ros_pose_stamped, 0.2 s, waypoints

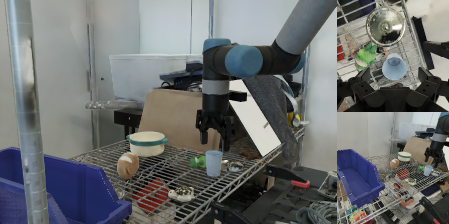R 535 -128 89, -1 0 -100, -96 26 1, 85. Camera 61 604 368, 65 -73 -20, -75 -67 0
pose: {position: {x: 0.5351, y: -0.1284, z: 0.0889}, orientation: {x: 0.607, y: -0.795, z: -0.002, w: 0.002}}
gripper: {position: 0.0849}

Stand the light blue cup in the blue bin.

pose: {position: {x: 0.5343, y: -0.1279, z: 0.0571}, orientation: {x: 0.607, y: -0.795, z: -0.001, w: 0.002}}
